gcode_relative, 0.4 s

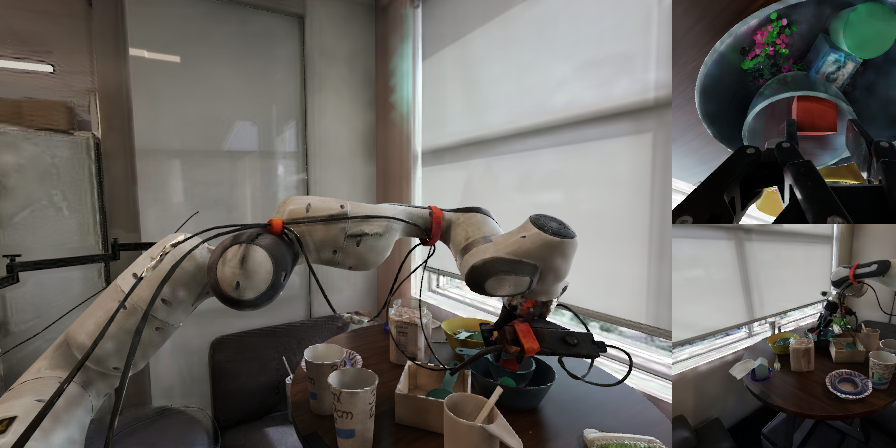R 799 -96 84, 30 41 -86, -79 61 2, 41. Camera 161 -556 423, 45 89 -7, 89 -45 -1

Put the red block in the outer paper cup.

G91 G1 X0.5 Y-0.2 Z-0.6 A0.0 B0.0 C0.0 S41.8
